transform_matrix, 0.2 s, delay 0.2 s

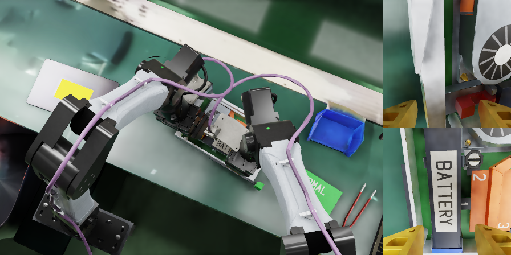R 273 -35 56, 2 17 -99, 99 -15 -1, 41. L 288 101 26, -5 -34 -94, -13 -93 34, 51. Camera 57 -7 1064, 22 9 -97, 39 -92 0
right matrix: 0.148 0.989 0.015 0.273 0.974 -0.148 0.171 -0.035 0.172 -0.010 -0.985 0.056; gripper: 0.041
left matrix: 0.990 -0.130 -0.048 0.288 -0.138 -0.932 -0.336 0.101 -0.001 0.340 -0.941 0.026; gripper: 0.051

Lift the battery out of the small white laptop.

right matrix: 0.145 0.989 0.018 0.272 0.975 -0.146 0.167 -0.036 0.168 -0.007 -0.986 0.037; gripper: 0.040
left gripper: 0.050
